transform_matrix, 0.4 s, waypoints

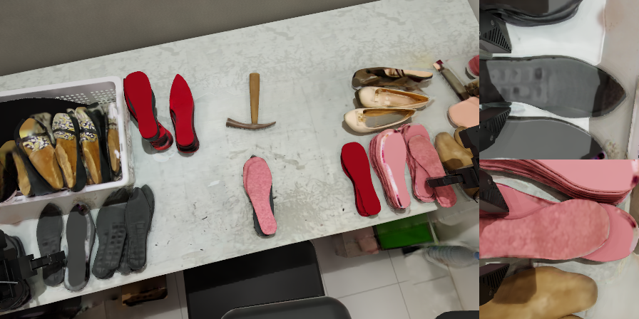R 275 -614 45, 9 0 -100, 14 -99 1, 69. L 220 597 16, 9 2 -100, 15 -99 0, 72. Camera 218 22 958, 23 -4 -97, -15 -99 0
right matrix: 0.985 0.144 0.094 0.275 0.144 -0.990 0.002 -0.614 0.093 0.011 -0.996 0.045; gripper: 0.069
left matrix: 0.984 0.155 0.092 0.220 0.154 -0.988 0.018 0.597 0.094 -0.003 -0.996 0.016; gripper: 0.072

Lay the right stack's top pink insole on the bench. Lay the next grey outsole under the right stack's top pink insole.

right matrix: 0.985 0.143 0.092 0.274 0.143 -0.990 0.003 -0.614 0.092 0.010 -0.996 0.042; gripper: 0.039
left matrix: 0.984 0.154 0.088 0.218 0.154 -0.988 0.010 0.597 0.089 0.004 -0.996 0.013; gripper: 0.041
